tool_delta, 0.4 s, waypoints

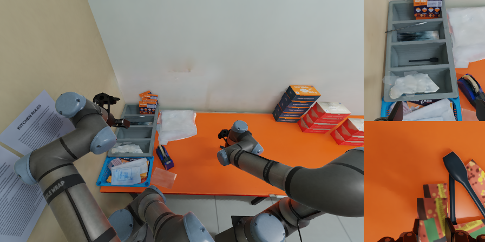R 305 921 501, 0 100 0, 88 0 47, 35. L -305 567 460, 4 89 46, 100 -2 -4, 88. Camera 975, 0 75 66, 100 0 0

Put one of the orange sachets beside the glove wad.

R622421468503503511465 L500500500500500500501
